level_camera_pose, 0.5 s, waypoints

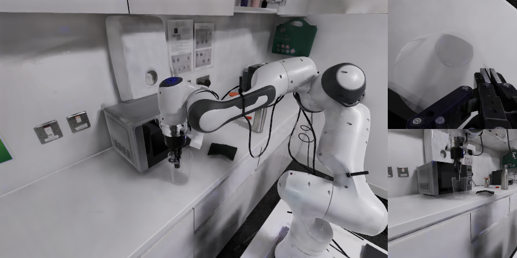R -64 497 570, 1 100 8, -16 8 -98, 5. Camera 626, 0 51 86, 100 0 0
R484624393501600508484508402005

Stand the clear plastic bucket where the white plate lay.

R484624393501600509484509402044
